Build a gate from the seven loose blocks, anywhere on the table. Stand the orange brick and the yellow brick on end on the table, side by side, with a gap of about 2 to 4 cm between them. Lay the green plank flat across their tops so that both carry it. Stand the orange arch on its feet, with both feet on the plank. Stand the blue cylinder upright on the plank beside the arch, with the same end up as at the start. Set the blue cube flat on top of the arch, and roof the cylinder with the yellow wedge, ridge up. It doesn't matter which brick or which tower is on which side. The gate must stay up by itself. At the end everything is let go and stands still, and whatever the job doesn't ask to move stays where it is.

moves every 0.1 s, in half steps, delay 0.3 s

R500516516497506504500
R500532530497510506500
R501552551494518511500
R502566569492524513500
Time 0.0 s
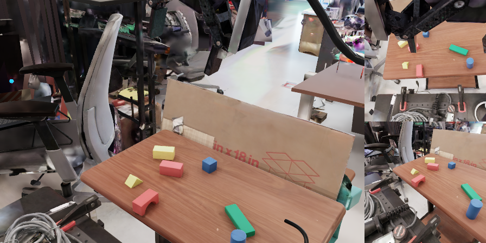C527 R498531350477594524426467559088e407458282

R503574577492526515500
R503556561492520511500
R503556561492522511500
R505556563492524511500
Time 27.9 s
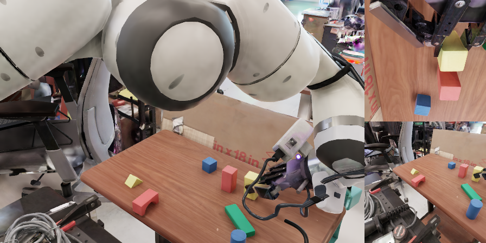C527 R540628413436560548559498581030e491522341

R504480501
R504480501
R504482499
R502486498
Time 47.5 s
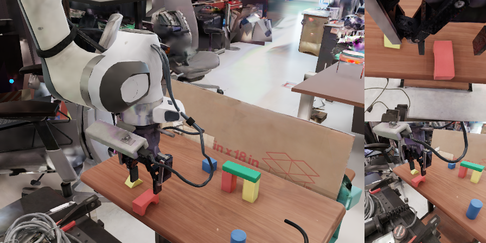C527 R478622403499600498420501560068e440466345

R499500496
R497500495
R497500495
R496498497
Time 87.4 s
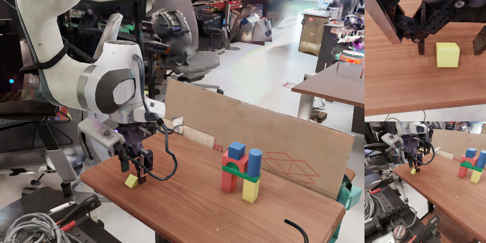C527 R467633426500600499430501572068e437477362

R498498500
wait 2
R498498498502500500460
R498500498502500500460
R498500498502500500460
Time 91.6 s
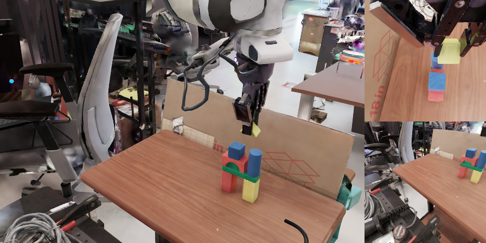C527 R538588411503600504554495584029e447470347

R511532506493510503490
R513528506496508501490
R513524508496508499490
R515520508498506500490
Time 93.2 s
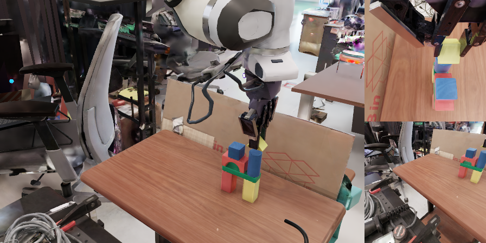C527 R541597411502600502559497581029e451476352

hold
R496496497
R496496497
R494496497
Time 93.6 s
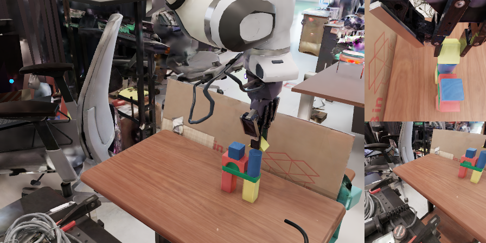C527 R542598412503600501560497580029e451477353

R494496497
R494496497
R494496497
R494496497
R496496499
R496496499
R498496500
R498496500
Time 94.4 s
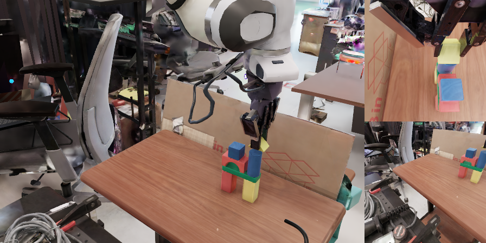C527 R542597412502600501560498580029e451477353

hold
hold
hold
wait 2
R497508495
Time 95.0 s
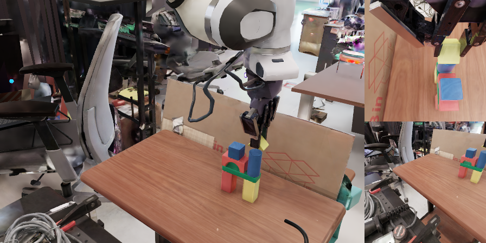C527 R541597412502600501560498580029e451476353

R497514495498500502490
R495518493
R495522493496498501490
R497526493
R499524496
R503520496
R505516497
R507514497
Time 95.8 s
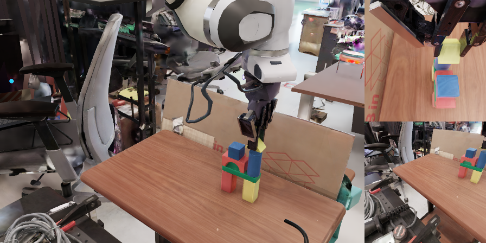C527 R540598412500600500559499580029e451477353

R507512497
R508508499
R508504501
R510500501
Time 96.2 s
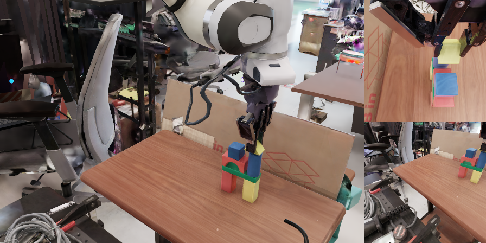C527 R539600411500600500559500581029e451477354

R510498503
R508498503
R506498503
hold
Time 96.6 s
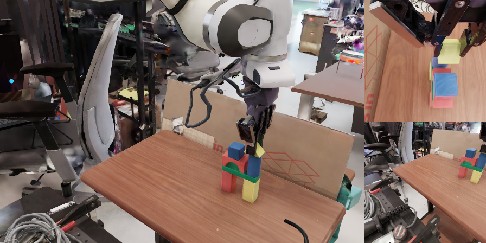C527 R540601411500600499559500581029e451478354

hold
hold
hold
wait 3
R500500498500500502539
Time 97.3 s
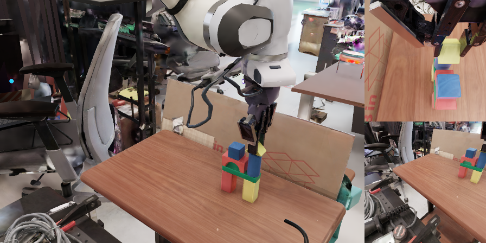C527 R540600412501600499559500581029e452478354

R500500498500500502539
R498500498500500502539
R496500499500500502531
R496478499500500502522
R496454501500500502514
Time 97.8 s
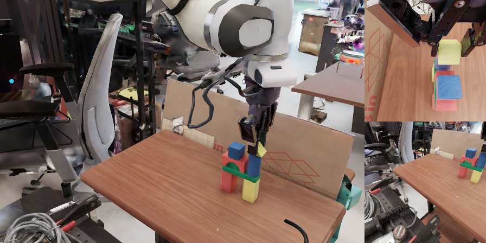C527 R541601411501600499559500581046e452478354

R494408499500500502505
R490368497
R484384496
R479418495
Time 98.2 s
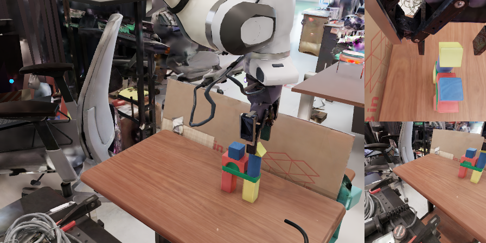C527 R542598412502600499558499581068e451477353

R477460493499504504500
R477490491497506504500
R479500491495506503500
R481502493496506501500
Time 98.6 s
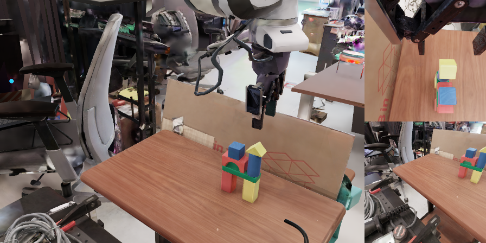C527 R543583412502600501557498582068e449473350

R483500493
R486498496
R492496497
R497492495
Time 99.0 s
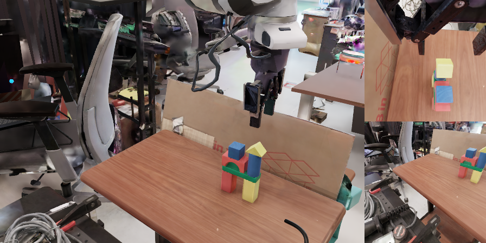C527 R541584412501600499559500581068e449473349

R499492496
R498494498
R498496500
hold
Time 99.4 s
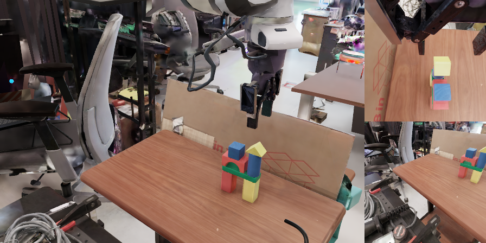C527 R541583411501600499559501580068e448472349

hold
hold
hold
hold
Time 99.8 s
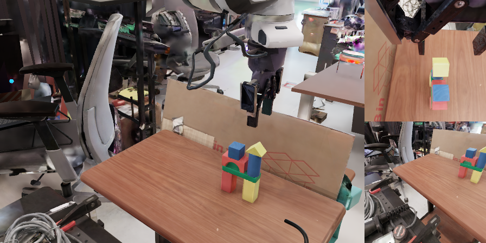C527 R540583411501600499559500580068e448472349

hold
hold
hold
hold
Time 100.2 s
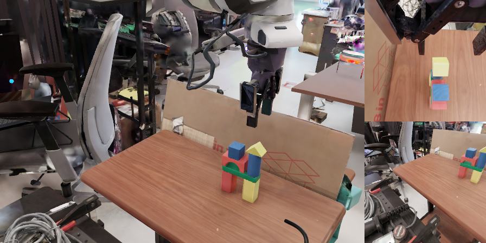C527 R540583411501600499559500580068e448472349

hold
hold
hold
hold
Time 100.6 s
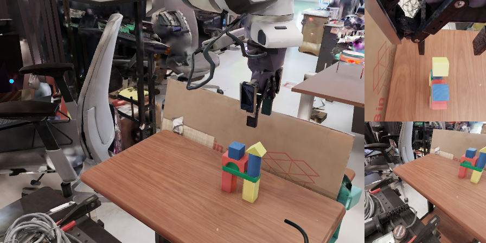C527 R540583411501600499559500580068e448472349

hold
hold
hold
hold
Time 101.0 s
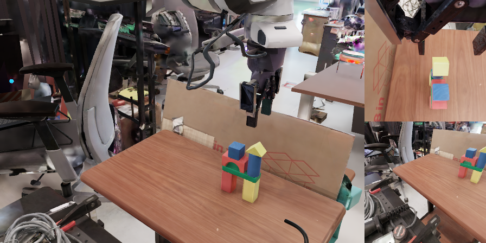C527 R540583411501600499559500581068e448472349

done
